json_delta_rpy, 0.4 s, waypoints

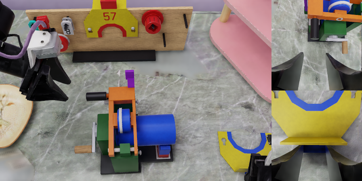R 156 -313 18, 64 -1 -77, -3 -100 -1, 44. L 310 158 205, -2 -84 -54, -99 -4 10, 45. Camera 5 -10 706, 51 1 -86, 1 -100 -1

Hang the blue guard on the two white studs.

{"right": {"position": {"x": -1.8, "y": 3.3, "z": 12.0}, "rotation": {"roll": 0.7, "pitch": 0.9, "yaw": 3.9}, "grip": 0.45}, "left": {"position": {"x": -0.1, "y": -0.2, "z": 0.1}, "grip": 0.53}}
